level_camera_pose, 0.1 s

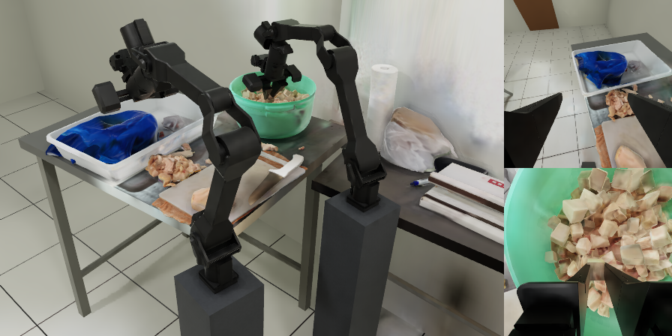R 52 637 1463, -15 95 27, 87 0 50, 16. L -287 468 1055, -48 61 62, 79 0 61, 86. Camera 768, 0 53 85, 100 0 0
R513659616485595527587500550016 L428617514452561562579500561086

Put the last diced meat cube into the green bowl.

R513659616485595527587500550013
